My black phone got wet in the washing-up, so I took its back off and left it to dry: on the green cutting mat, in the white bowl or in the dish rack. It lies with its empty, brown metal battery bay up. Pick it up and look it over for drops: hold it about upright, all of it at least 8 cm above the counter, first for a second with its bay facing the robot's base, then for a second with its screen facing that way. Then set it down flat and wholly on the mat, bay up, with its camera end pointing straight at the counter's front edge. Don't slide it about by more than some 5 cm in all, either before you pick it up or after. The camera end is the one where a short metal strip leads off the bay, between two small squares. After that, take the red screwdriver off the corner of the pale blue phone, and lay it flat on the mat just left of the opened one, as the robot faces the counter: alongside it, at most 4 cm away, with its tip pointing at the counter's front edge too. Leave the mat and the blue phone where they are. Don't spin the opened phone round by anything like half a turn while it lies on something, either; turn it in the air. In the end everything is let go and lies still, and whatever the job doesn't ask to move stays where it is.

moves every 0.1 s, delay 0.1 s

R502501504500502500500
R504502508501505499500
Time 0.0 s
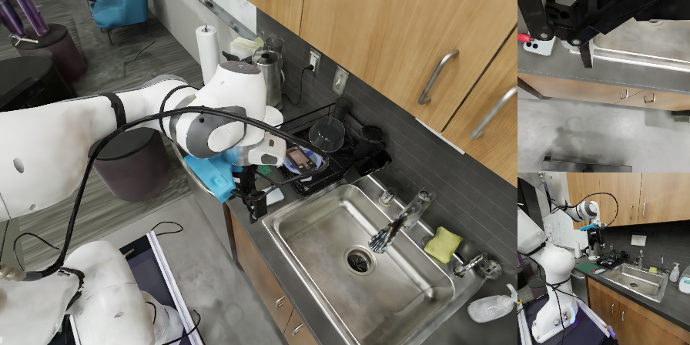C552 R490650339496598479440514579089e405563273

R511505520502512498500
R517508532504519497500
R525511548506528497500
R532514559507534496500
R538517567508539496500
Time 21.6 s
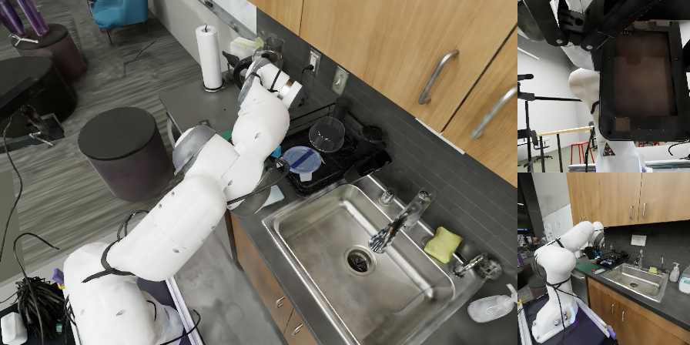C552 R480663379452516414585484450074e481615344

R500496500
R499497500
R499499499
R499499499
R499499499
R499499499
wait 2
R500499498
R500500498
R500500498
R500500498
hold
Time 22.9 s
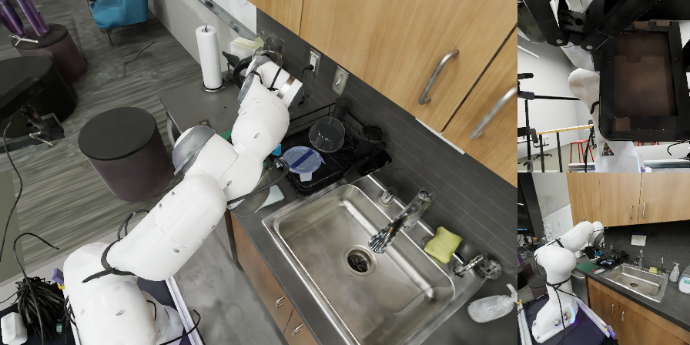C552 R480662380452517414585484450074e481615344

hold
hold
hold
hold
hold
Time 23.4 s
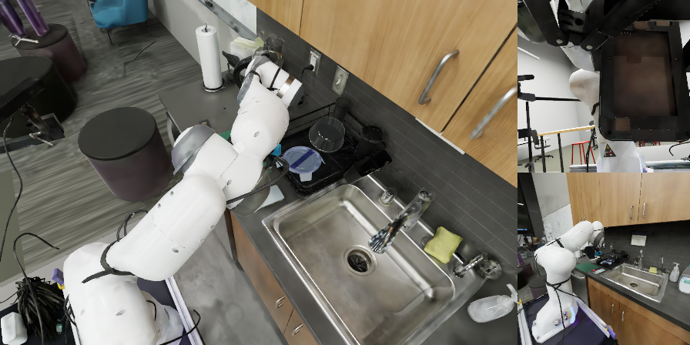C552 R480662379453516413585483450074e481615344

hold
hold
hold
hold
hold
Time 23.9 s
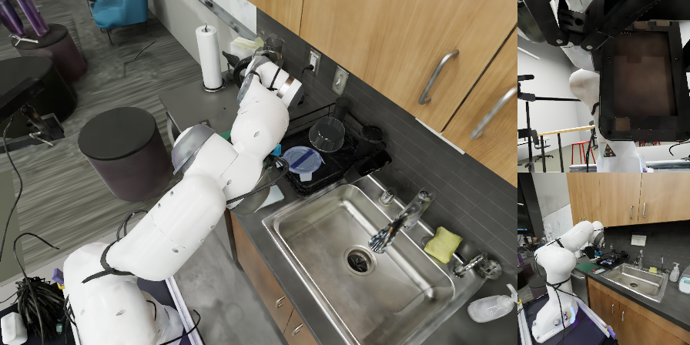C552 R480662379453516413585483450074e481615344

hold
hold
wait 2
R499502504502501499490
R499504507503501498490
R497509518508503494490
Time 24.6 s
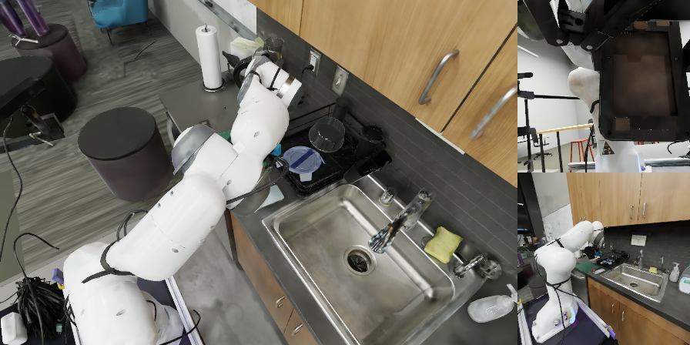C552 R480663380452518414585484450074e481614344

R495513527512503490490
R492520541519505484490
R491524550523505480490
R490527555525506476490
R490529555525507475490
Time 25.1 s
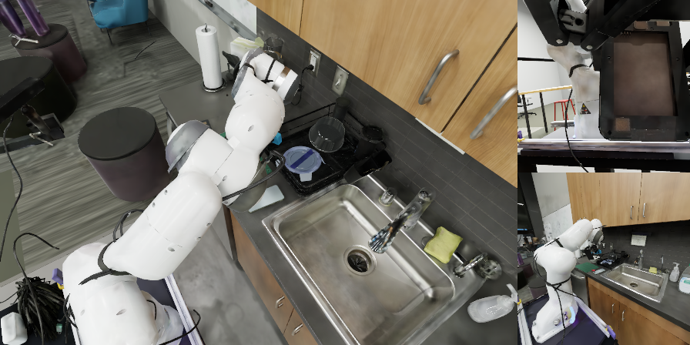C552 R478670391451538422580484442074e479611344

R490532553525507474490e494462481
R490535551525508474490
R490537548526508475490
R491539545526509475490
R492541541526509475490
